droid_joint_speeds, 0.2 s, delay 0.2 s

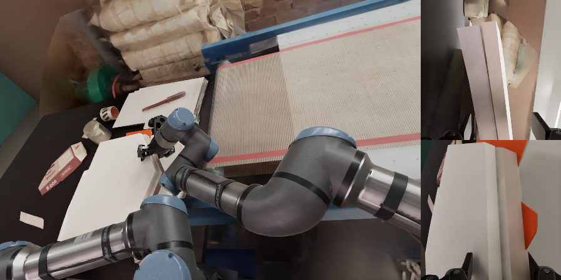R joints -21 -172 -26 -25 113 47, 403 661 216, -11 78 -62, 47 -51 -72, 59. L joints 30 -171 -50 -152 29 98, 42 975 100, 99 2 12, -12 6 99, 68. Camera -7 5 899, 53 44 -73, 26 -90 -35

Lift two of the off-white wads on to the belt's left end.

[-0.01, -0.02, 0.03, -0.01, 0.05, 0.00, 0.79, -0.08, 0.04, -0.07, 0.00, -0.07, 0.04, 0.22]
